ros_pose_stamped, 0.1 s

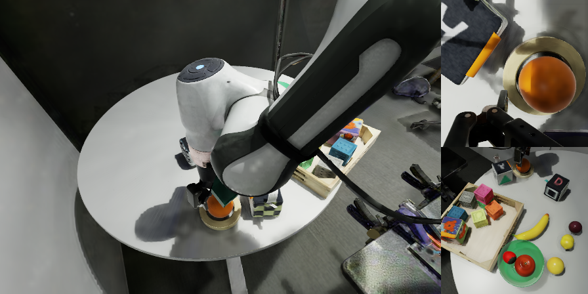R 445 437 67, 1 0 -100, -24 97 0, 88. Camera 164 528 547, 65 -25 -72, -44 -89 -9
pose: {position: {x: 0.4453, y: 0.4370, z: 0.0670}, orientation: {x: -0.119, y: 0.993, z: -0.002, w: 0.004}}
gripper: {position: 0.0882}

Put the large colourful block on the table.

pose: {position: {x: 0.4451, y: 0.3804, z: 0.1273}, orientation: {x: -0.137, y: 0.991, z: -0.002, w: -0.003}}
gripper: {position: 0.0880}
